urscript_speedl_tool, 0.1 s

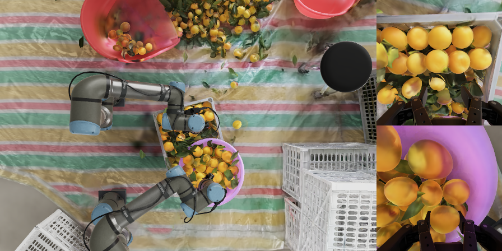R 70 1571 -356, -15 98 -13, -57 -19 -80, 53. L 42 1651 -70, 2 99 -11, 97 1 25, 69. Camera 1990, 0 100 -3, 100 0 0

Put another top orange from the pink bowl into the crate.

speedl(in_tool([-0.052, -0.029, -0.156, 0.00, 0.00, -0.06]), a=5) # right
rq_move(216) # right
speedl(in_tool([0.211, 0.207, -0.055, 0.00, 0.00, 0.00]), a=5) # left
rq_move(44) # left
